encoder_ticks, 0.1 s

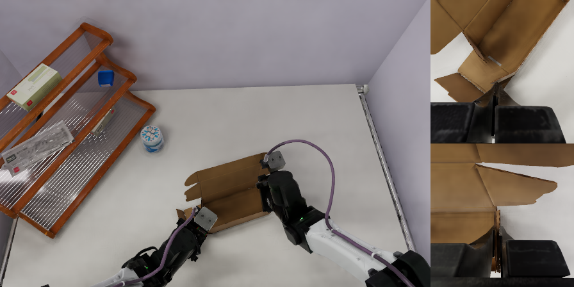R joints 27 92 40 10 8 7, 354 -150 44, 73 20 -65, 26 -96 -1, 8. L joints -51 88 29 23 -12 -7, 248 38 35, 65 -50 -57, -61 -79 -2, 0. Camera 58 13 918, 46 -3 -89, -4 -100 1
2351,3098,2507,2165,2143,2133,8,1465,3052,2377,2313,1911,1973,0

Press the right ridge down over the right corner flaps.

2351,3098,2507,2165,2143,2133,0,1507,3098,2429,2320,2002,2042,0
